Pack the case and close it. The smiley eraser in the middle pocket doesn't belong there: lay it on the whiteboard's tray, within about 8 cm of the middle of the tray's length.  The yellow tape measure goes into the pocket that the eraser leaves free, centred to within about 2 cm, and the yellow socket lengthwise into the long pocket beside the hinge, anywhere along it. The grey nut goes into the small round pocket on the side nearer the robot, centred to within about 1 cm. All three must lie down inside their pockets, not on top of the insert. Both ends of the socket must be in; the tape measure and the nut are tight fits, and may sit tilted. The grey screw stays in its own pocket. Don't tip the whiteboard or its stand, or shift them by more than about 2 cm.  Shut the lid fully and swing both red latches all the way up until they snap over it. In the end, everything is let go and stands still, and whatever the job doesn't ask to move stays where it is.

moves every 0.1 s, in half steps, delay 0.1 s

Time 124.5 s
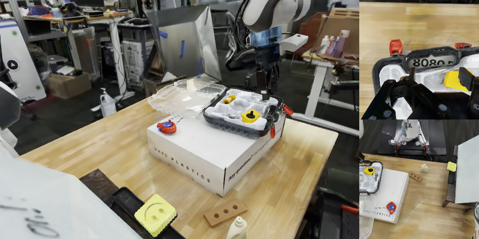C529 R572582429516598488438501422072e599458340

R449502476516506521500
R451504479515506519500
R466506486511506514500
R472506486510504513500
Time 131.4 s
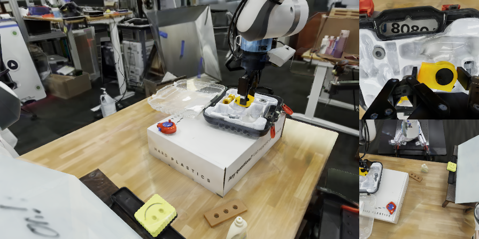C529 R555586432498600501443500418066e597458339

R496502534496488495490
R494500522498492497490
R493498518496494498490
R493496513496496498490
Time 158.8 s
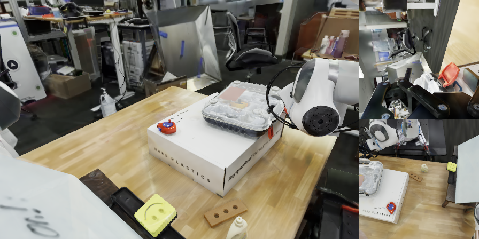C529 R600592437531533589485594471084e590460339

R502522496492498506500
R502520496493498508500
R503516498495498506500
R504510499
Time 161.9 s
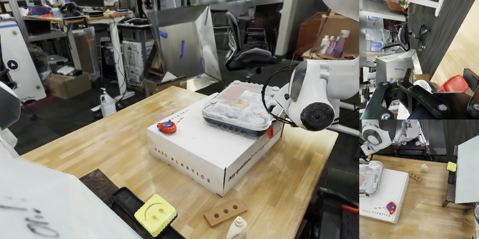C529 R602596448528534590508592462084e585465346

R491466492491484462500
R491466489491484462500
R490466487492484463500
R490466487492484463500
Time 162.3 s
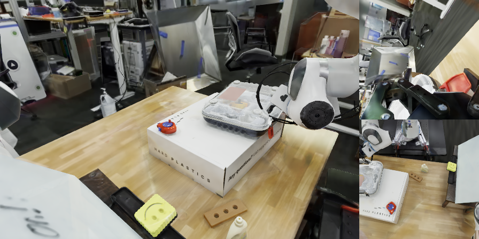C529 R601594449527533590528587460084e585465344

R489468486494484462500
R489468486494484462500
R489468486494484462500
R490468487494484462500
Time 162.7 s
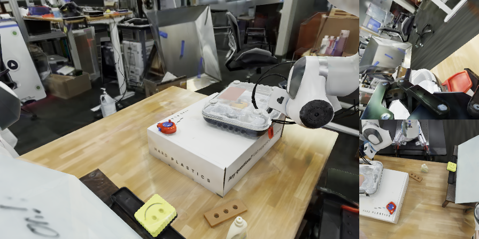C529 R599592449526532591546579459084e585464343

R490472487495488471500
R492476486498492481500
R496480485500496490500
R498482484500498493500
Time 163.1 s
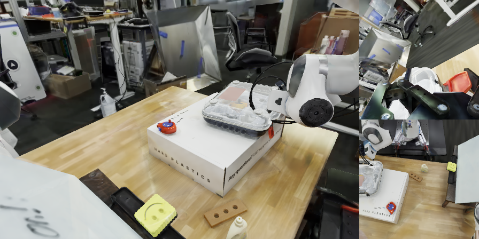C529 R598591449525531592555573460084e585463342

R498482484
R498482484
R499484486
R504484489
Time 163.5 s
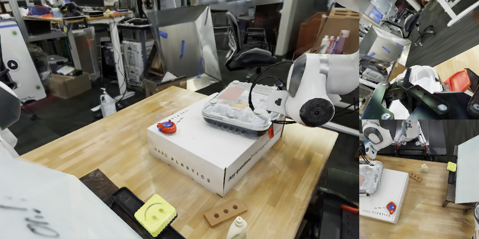C529 R596590448524532592558571460084e586462341

R509488495
R510490500
R508496501
R504500502
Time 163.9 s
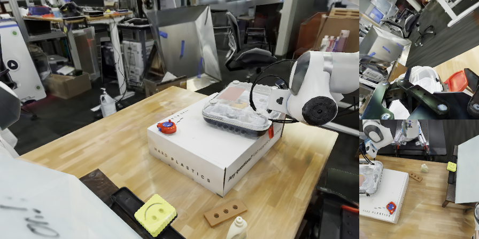C529 R597589447525531592558571460084e588461340

hold
R500504503
R500504503
R497504502
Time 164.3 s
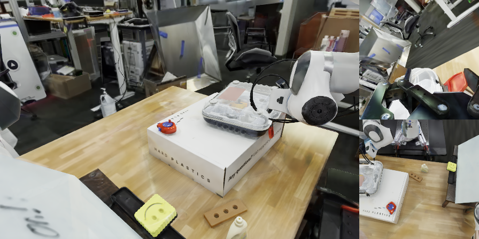C529 R598588447525531592557572460084e588461340

R497508502497496492500
R495510504491492485500
R494512505486492478500
R492516506480494475500
R492520503482496483500
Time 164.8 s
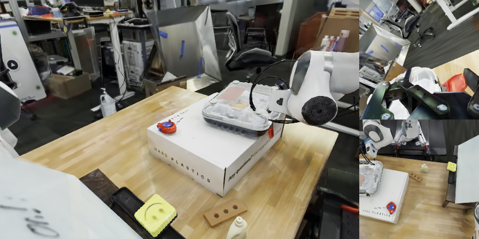C529 R598589447526532591565564459084e588461340

R492522503485498491500
R492520503487498493500
R493520500485500491500
R493516500484500489500
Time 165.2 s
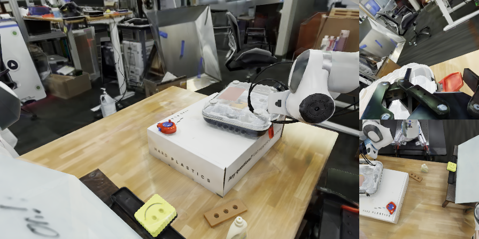C529 R598590446527534590569558457084e588461340

R490514500483500488500
R486510501483498488492
R484508499480498487492
R482508499481496489488
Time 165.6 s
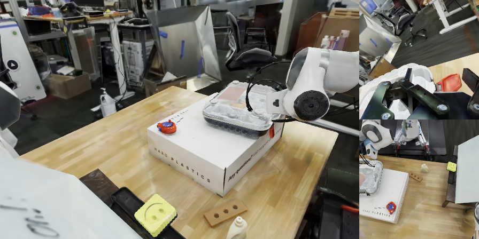C529 R597589446531535588572552454076e589461339

R483510498480498490495
R482510499482498493489
R482512499482498493494
R479510499486496495488
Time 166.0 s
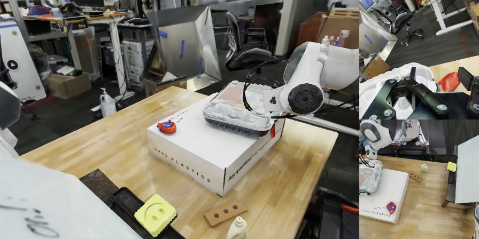C529 R597587446533537587575545452066e590460338

R479512499488496497492
R483516498488498501488
R488518497490498503494
R488518497490498503495
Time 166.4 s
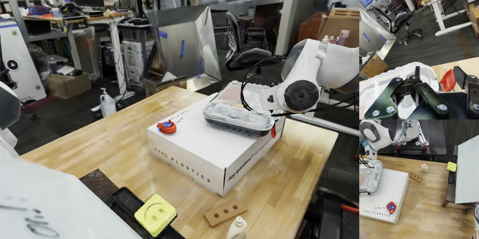C529 R595586446534537586576543452052e591459337

R493522498490498503500
R493522498490498503500
R493522498490498503500
R493522498490498503500
R493522498490498503500
R493522498490498503500
R493522498490498503500
R493522498490498503500
R493522498490498503500
R493522498490498503500
R493522498490498503500
R493522498490498503500
R493522498490498503500
R493522498490498503500
R493522498490498503500
R490522497490498503500
R490522497490498503500
R489522499490498503500
R486522498490498503500
R486520498490498503493
R484520499490498503493
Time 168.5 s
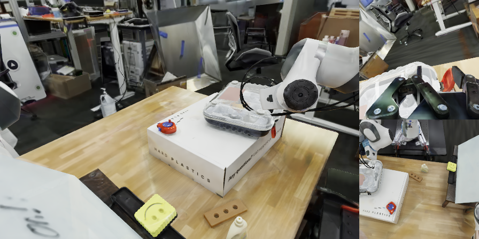C529 R595586446534537586576543452051e591459337

R484520499490498503491
R490524497490498503500
R490524497490498503500
R492526496490498503500
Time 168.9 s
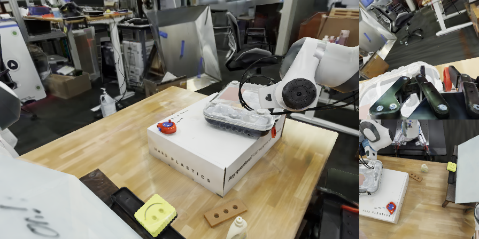C529 R594585447534537587576543452041e591459337

R492526496490498503500
R492526496490498503500
R492526496490498503500
R492526496490498503500
R492526496490498503500
R492526496490498503500
R492526496490498503500
R492526496490498503500
R492526496490498503500
R492526496490498503500
R492526496490498503500
R492526496490498503500
R492526496490498503500
R492526496490498503500
R496512498494500502500
R499498498500500500500
R500492500497492500500
R501486502497486500500
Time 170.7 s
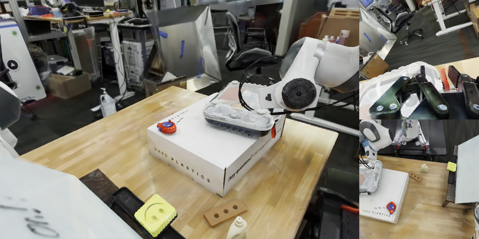C529 R594585447534537587577543452041e591459337

R502488503494484499507
R502490503492486499507
R495498506491490502517
R489504511492492503512
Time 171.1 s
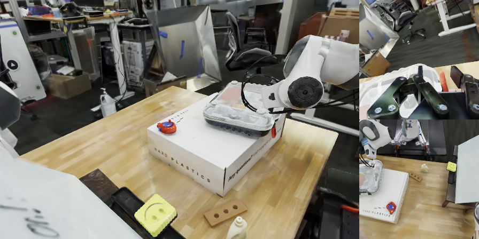C529 R595584448531537588580541455050e593458336

R487512513492494503514
R488516517494494502505
R488518517495494504500
R491520517497494502500
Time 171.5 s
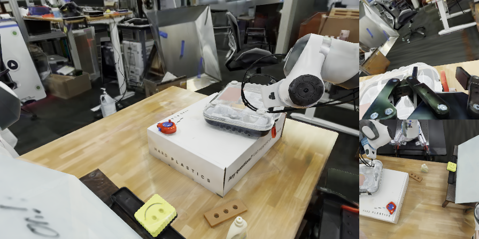C529 R594584447530538587580540455064e593458336

R493528513494494502500
R492536509491496502500
R492546503488496504500
R491550502487496503500
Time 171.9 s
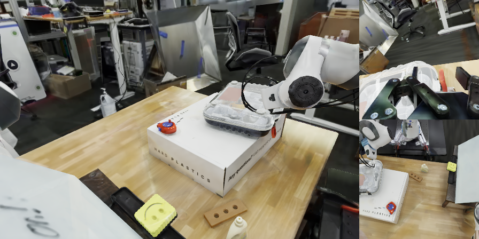C529 R595586447530539587580538455064e592458337

R491546502488496504500
R490552497485496504500
R494558495485496504500
R492562493482496503500
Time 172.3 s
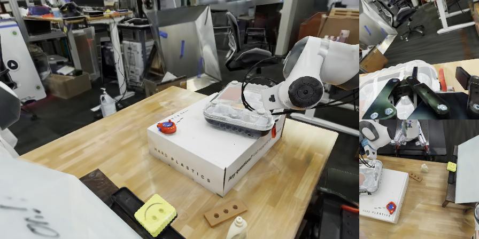C529 R595587447530540587580538454064e591459337

R493568490482496503500
R491568489481494502500
R491570489481494502500
R489568489481494502500
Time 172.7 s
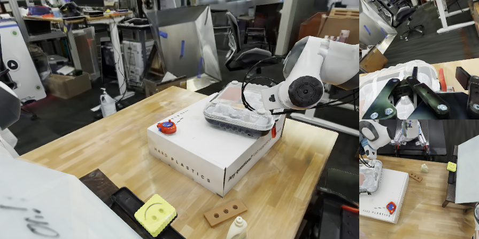C529 R595587447530540586580538454064e592459337

R486566488481494502500
R484564489481494502490
R481562489483494501490
R483560488483494501486e465522520
R489564486480496500494
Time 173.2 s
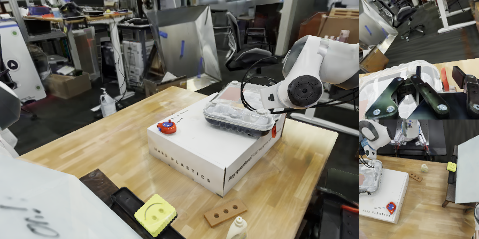C529 R594586448530540587580539455054e592459337

R489564486480496500489
R493566485479496499494
R495566484479496499495
R497568480479496499500e466522521
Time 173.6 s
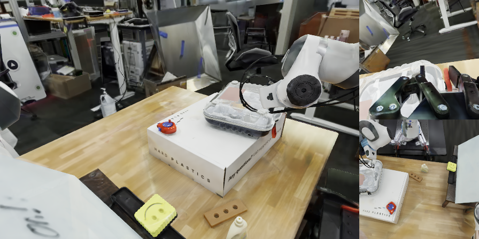C529 R593585448529539587580540455042e592459337

R497568480479496499500
R497566480479496499500
R497566480479498499500
R497566480480498500500
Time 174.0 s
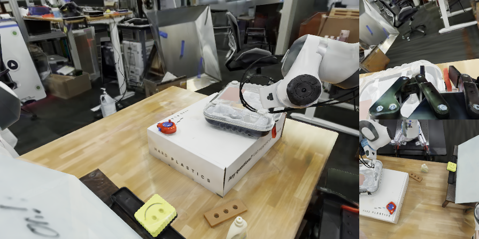C529 R593585448529539587580539455042e592458337

R497566480480498500500
R497566480480498500500
R497566480480498500500
R497566480480498500500
R497566480480498500500
R497566480480498500500
R497566480480498500500
R497566480480498500500
R497566480480498500500
R497566480480498500500
R497566480480498500500
R497566480480498500500
R499530488490498500500
R499492496500500500500
R500486497497498500500
R500480497
R500480497496500498508
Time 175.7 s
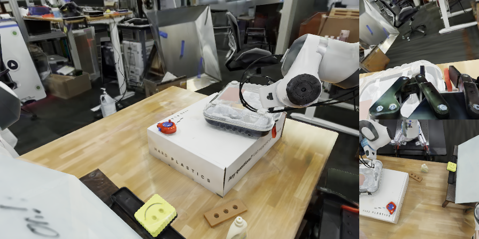C529 R593584448529539587581538456042e593458337

R500482497495502496508
R496490508492506493522
R493496518491508492515
R491504535492508493528
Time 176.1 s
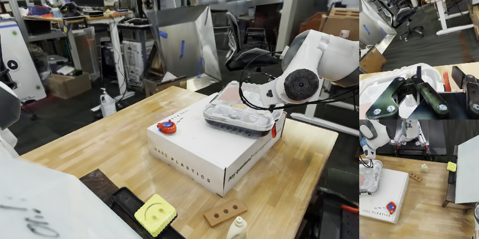C529 R594583448534540585581534452061e594458336

R489510549494508495520
R489518549495504496517
R493524543494502499508
R496526534
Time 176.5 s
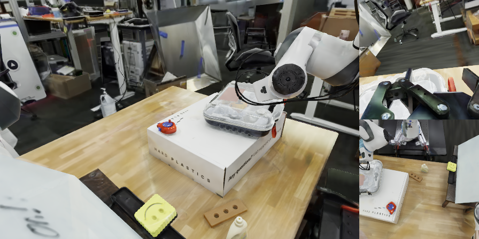C529 R593582452538540584580531449085e591459337

R497526525
R495526519
R492526516
R491528515
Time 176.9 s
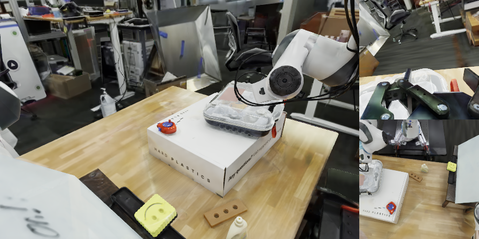C529 R594584454538540583581529449085e588461339

R491530515496498505500
R492540506494498505500
R493548500489498506500
R495554496486498505500
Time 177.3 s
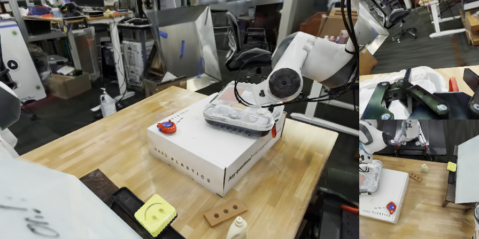C529 R594586453539541583581528448085e587462340

R494554495485500504500
R495560491485500504500
R498558491485500504500
R497564487484498502500
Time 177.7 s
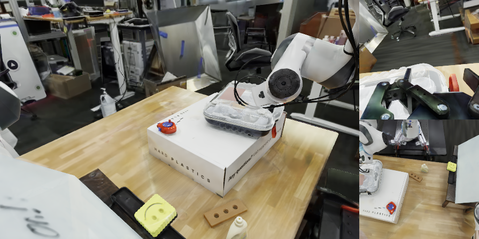C529 R594587453539542582581528448085e586462340

R496568485481498502500
R497574482480498500500
R495576481480498500500
R495574481480498500494
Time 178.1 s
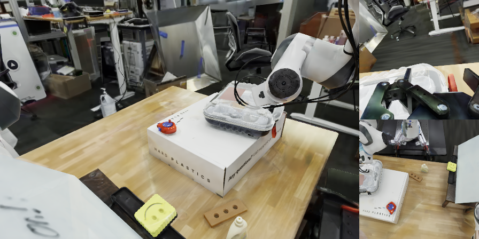C529 R594587453539542582581528448085e586462340

R493572480480498500494
R494572479480498500488
R498572474478498501493e477522523
R498572474478498501486
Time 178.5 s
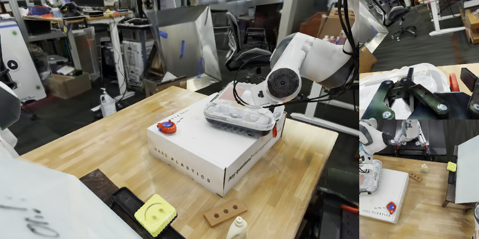C529 R592586454538542582581528448071e586462340

R504572472477500500492
R504572472479500499485
R509576473479500499491
R511576471480500500492
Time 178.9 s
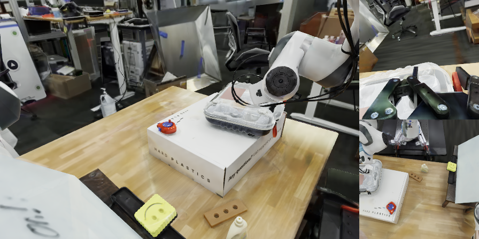C529 R591586454538542582581528449062e586462340

R511576471480500500494
R514578472480500500495
R514578472480500500495
R514578472480500500495
R514578472480500500490
R514578472480500500490
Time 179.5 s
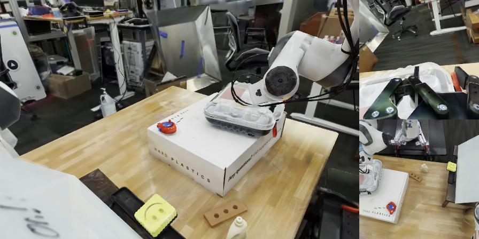C529 R591586454538542583581528449060e587462340

R514578472480500500490
R514578472480500500490
R514578472480500500490
R507534482490500500514
R499490496500500500500
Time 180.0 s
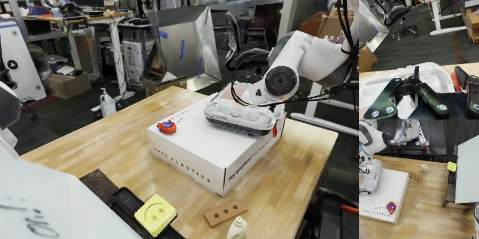C529 R591586454538542583581528449060e587462339

R501482494500500500505
R496472495
R502452483503504510504
R508436471506508521510
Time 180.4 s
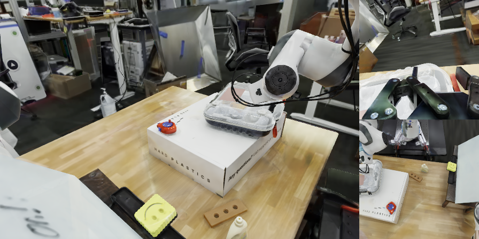C529 R591584454538541583581528448067e590460338

R505440451511512534511
R500448434514514545500
R494468424516516551500
R488480419519518554500
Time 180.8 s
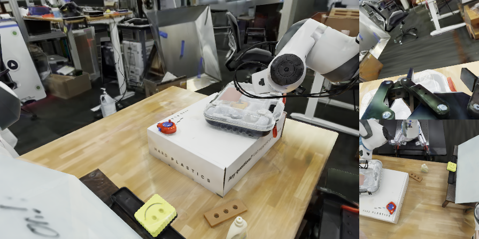C529 R591577448537543582571544445078e599455333

R483490419519518554500
R480492422521518554500
R480492425521518554500
R478492426521518554500
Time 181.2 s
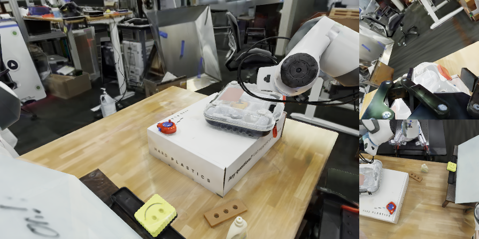C529 R590576437535544583553564444078e609452329

R480494427521518554505
R479496430521520554505
R480498432521520554505
R480502435521520554500
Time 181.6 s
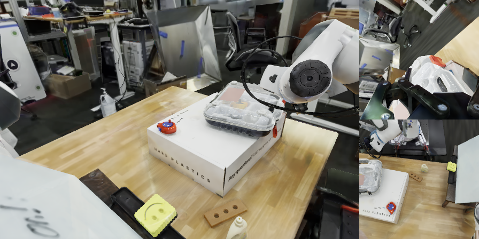C529 R587577427532544584530579447083e615451326

R480506437521518554500
R479510440521518554500
R480516442521518554500
R480518445521520554500
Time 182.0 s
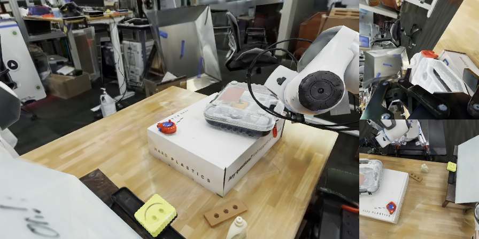C529 R585579418529544585505588453084e617451324

R480522447521520554500
R478526451521520554500
R477532454523520553500
R480536457522520551500
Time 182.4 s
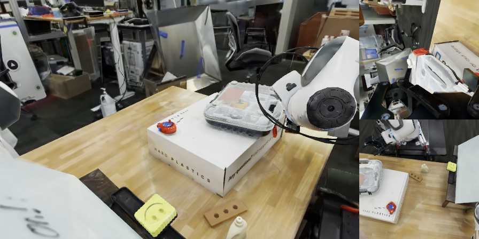C529 R583583410526543586477590462084e615451323

R480540457523518550500
R480542460523518550500
R480548470523518546500
R480550480519516541500
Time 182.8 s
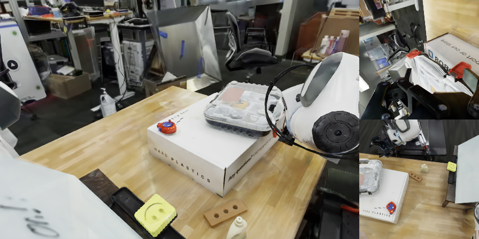C529 R581588403525541588452584474084e606452323

R481544492516512531500
R480538510513508520500
R480532523509504511500
R481528527506502508500
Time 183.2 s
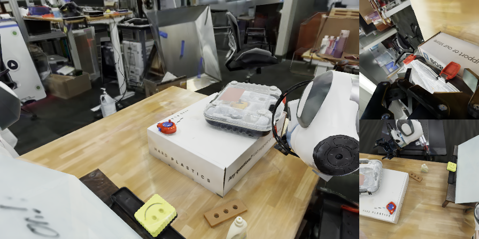C529 R581593401525539589442579482084e596454323

R480528526502500506500
R479526521
R480528520
R480530520499498506500
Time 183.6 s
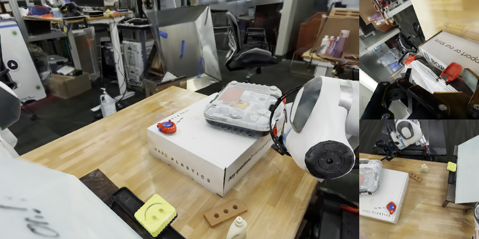C529 R581594404526537589441579484084e590456323

R480532520498498507500
R481530517498498507500
R481526515496496505500
R483522513496496505500
